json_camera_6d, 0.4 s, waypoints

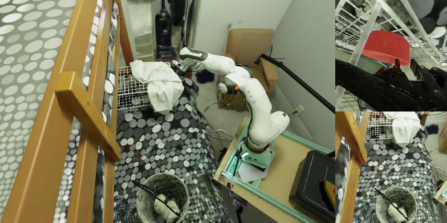R -3 -204 1394, -60 78 16, 79 61 -2, 30. Camera 1279, 0 -55 -83
{"arm": {"position": [-0.003, -0.204, 1.394], "rotation": [0.110, -0.115, 0.987, 0.790, 0.613, -0.017], "gripper": 0.030}}

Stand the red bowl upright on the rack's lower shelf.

{"arm": {"position": [0.130, -0.268, 1.364], "rotation": [0.265, 0.007, 0.964, 0.664, 0.723, -0.188], "gripper": 0.030}}
